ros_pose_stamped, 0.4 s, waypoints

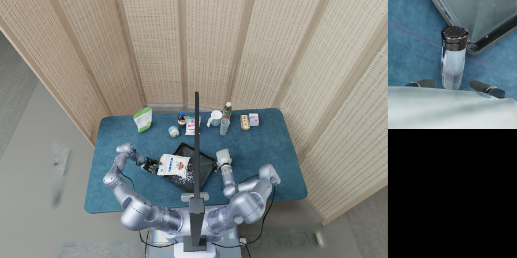R 384 -200 84, 9 -10 -99, 92 38 4, 52, tips -21 91 116, -43 137 132, -35 75 73, -49 70 65, -64 71 56. L 387 191 48, 13 -98 -14, 28 17 -94, 1, tips 3 101 99, 31 115 139, 37 66 97, 46 70 74, 63 69 66. Camera -194 7 1351, 54 -2 -84, -3 -100 0
right_pose: {position: {x: 0.3837, y: -0.2000, z: 0.0845}, orientation: {x: 0.557, y: 0.828, z: -0.016, w: 0.063}}
right_gripper: {position: 0.0525}
right_thumb: {thumb_x: -0.0210, thumb_y: 0.0908, thumb_z: 0.1157}
right_index: {index_x: -0.0429, index_y: 0.1372, index_z: 0.1320}
right_middle: {middle_x: -0.0346, middle_y: 0.0749, middle_z: 0.0730}
right_ring: {ring_x: -0.0490, ring_y: 0.0700, ring_z: 0.0648}
right_little: {little_x: -0.0637, little_y: 0.0715, little_z: 0.0558}
left_pose: {position: {x: 0.3871, y: 0.1913, z: 0.0483}, orientation: {x: 0.066, y: 0.752, z: -0.640, w: 0.143}}
left_gripper: {position: 0.0007}
left_thumb: {thumb_x: 0.0034, thumb_y: 0.1009, thumb_z: 0.0985}
left_index: {index_x: 0.0305, index_y: 0.1146, index_z: 0.1385}
left_middle: {middle_x: 0.0372, middle_y: 0.0664, middle_z: 0.0970}
left_ring: {ring_x: 0.0462, ring_y: 0.0698, ring_z: 0.0740}
left_little: {little_x: 0.0628, little_y: 0.0692, little_z: 0.0663}

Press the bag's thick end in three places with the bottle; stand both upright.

right_pose: {position: {x: 0.3854, y: -0.1975, z: 0.0845}, orientation: {x: 0.557, y: 0.828, z: -0.016, w: 0.063}}
right_gripper: {position: 0.0596}
right_thumb: {thumb_x: -0.0209, thumb_y: 0.0910, thumb_z: 0.1156}
right_index: {index_x: -0.0429, index_y: 0.1369, index_z: 0.1320}
left_pose: {position: {x: 0.3872, y: 0.1913, z: 0.0483}, orientation: {x: 0.066, y: 0.751, z: -0.640, w: 0.144}}
left_gripper: {position: 0.0000}
